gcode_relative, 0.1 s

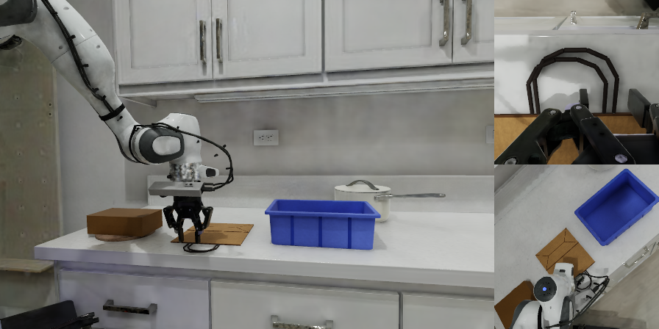R 465 56 22, 5 5 -100, -66 75 1, 40. Camera 104 -696 267, 60 80 -5, 80 -60 -2

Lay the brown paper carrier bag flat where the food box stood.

G91 G1 X-4.1 Y-4.1 Z24.1 A0.0 B0.0 C0.0 S80.2
